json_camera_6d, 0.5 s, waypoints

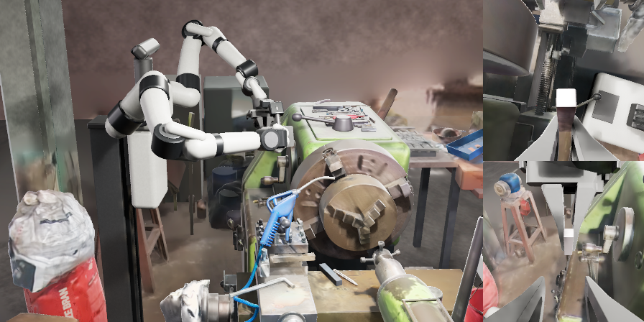R 95 -80 1820, -21 -6 98, 98 -8 20, 31. L 80 -82 1911, 10 97 -24, -98 6 -19, 9. Camera 610, 0 -94 -34
{"right": {"position": [0.095, -0.080, 1.820], "rotation": [-0.067, -0.995, -0.075, 0.976, -0.081, 0.200], "gripper": 0.031}, "left": {"position": [0.080, -0.082, 1.911], "rotation": [0.170, -0.255, -0.952, -0.980, 0.058, -0.190], "gripper": 0.009}}

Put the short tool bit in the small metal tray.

{"right": {"position": [0.093, -0.087, 1.843], "rotation": [-0.059, -0.995, -0.081, 0.976, -0.074, 0.206], "gripper": 0.032}, "left": {"position": [0.085, -0.079, 1.892], "rotation": [0.170, -0.252, -0.953, -0.980, 0.062, -0.191], "gripper": 0.000}}
